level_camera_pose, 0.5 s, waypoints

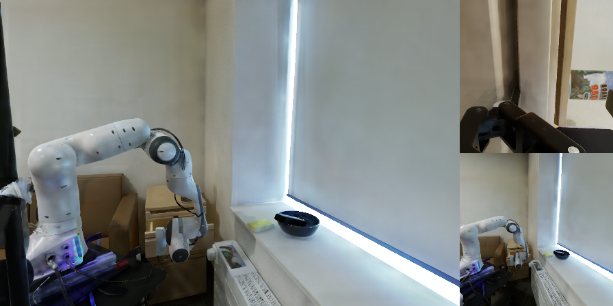R -301 572 1228, -30 5 95, 2 -100 6, 89. Camera 528, 0 12 99, 100 -2 0
R425643557470505595502400506089

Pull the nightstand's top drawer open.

R426645549469518593494402517090
